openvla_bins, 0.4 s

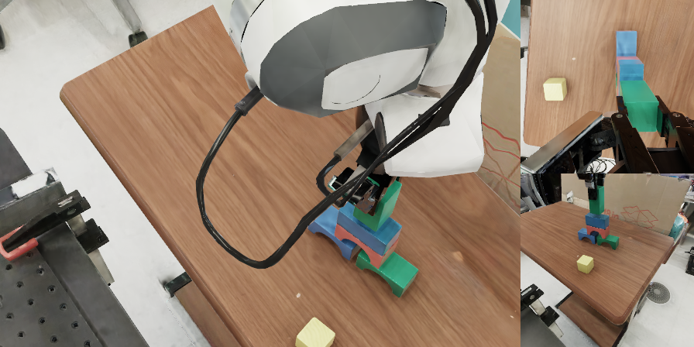R 111 16 671, 0 51 86, 66 -65 38, 29. Camera 731, 0 -51 -86

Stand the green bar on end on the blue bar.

127 131 133 128 127 127 162
